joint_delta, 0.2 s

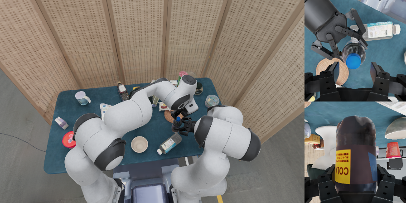R joints -6 2 -19 -156 75 105 -22, 381 -196 175, 29 89 -34, -95 31 0, 54. L joints -57 6 8 -110 -1 115 54, 378 -195 307, -1 0 -100, -53 85 1, 48. Camera -159 -26 1237, 57 0 -82, 1 -100 1

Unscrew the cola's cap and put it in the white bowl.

R500500500500500500500460 L501512500481498535503500
